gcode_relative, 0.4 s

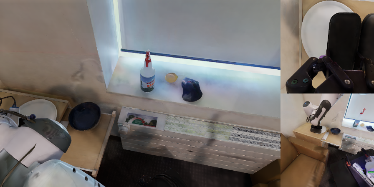R 722 309 116, 40 -24 -88, -74 49 -47, 52. Camera 9 -3 988, 53 -30 -79, -49 -87 0

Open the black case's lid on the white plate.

G91 G1 X44.8 Y-23.1 Z6.6 A-5.5 B-8.7 C5.7 S12.0
